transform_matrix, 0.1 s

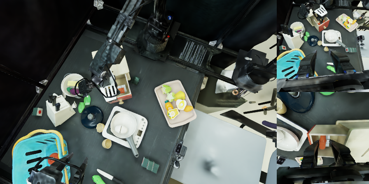R 68 -122 77, -4 -2 -100, 63 -78 -1, 36. L 34 159 213, 7 -70 -71, -99 -11 1, 42. Camera -108 -1 700, 11 -24 -96, -91 -41 0
right matrix: 0.774 0.631 -0.043 0.068 0.631 -0.776 -0.018 -0.122 -0.045 -0.013 -0.999 0.077; gripper: 0.036
left matrix: 0.081 -0.994 0.071 0.034 -0.708 -0.107 -0.698 0.159 0.702 0.006 -0.712 0.213; gripper: 0.042

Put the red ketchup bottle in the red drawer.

right matrix: 0.773 0.632 -0.046 0.067 0.631 -0.775 -0.034 -0.126 -0.057 -0.003 -0.998 0.073
left matrix: 0.083 -0.994 0.071 0.034 -0.707 -0.110 -0.698 0.159 0.702 0.008 -0.712 0.214
